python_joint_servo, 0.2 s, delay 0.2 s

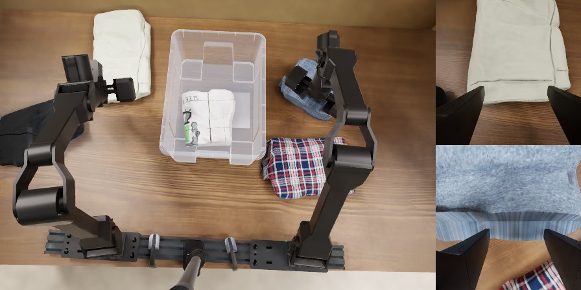R joints -4 123 98 -60 5 32, 426 -289 71, 7 -9 -99, -59 -81 3, 56. L joints 9 97 59 -14 3 0, 424 307 106, 61 5 -79, 13 -99 4, 64. Camera -13 -19 930, 32 0 -95, 5 -100 1
right.servo_j([-0.066, 2.147, 1.707, -1.054, 0.079, 0.563])
right.gripper.move(0.056)
left.servo_j([0.163, 1.693, 1.023, -0.242, 0.052, 0.002])
left.gripper.move(0.064)

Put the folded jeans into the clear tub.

right.servo_j([-0.079, 2.192, 1.721, -1.021, 0.075, 0.550])
